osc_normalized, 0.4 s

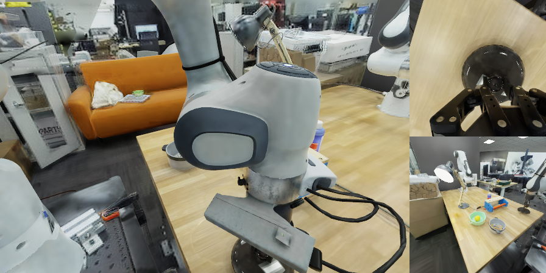R 369 -184 57, 1 -1 -100, -36 93 -1, 30. Camera 161 -336 451, 45 75 -49, 84 -53 -5

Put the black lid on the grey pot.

[0.037, 0.291, 0.056, 0.002, 0.006, 0.002, 1.00]
